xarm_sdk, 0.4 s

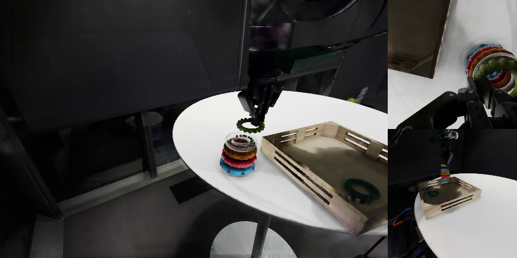R 572 205 142, 0 -1 -100, -2 100 -1, 14. Camera 278 557 360, 77 -42 -48, -50 -86 -4
arm.set_servo_cartesian([571.8, 204.6, 141.9, -179.7, -0.3, -178.7])
arm.set_gripper_position(137)

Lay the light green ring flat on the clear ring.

arm.set_servo_cartesian([585.2, 222.5, 128.5, -180.1, 0.0, -179.8])
arm.set_gripper_position(3)
